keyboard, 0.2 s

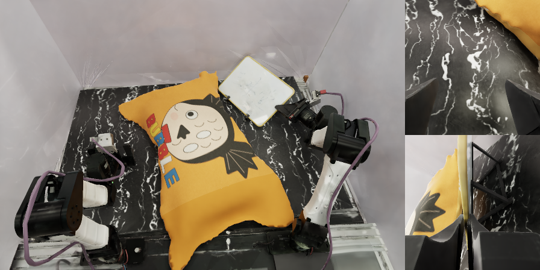R 328 748 634, -59 2 81, 45 84 31, 6. L -328 789 439, -7 30 95, 99 -7 9, 89. Camera 841, 0 84 55, 100 0 0

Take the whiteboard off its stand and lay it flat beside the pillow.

R> r28 s10 k2 e2 j2 x6
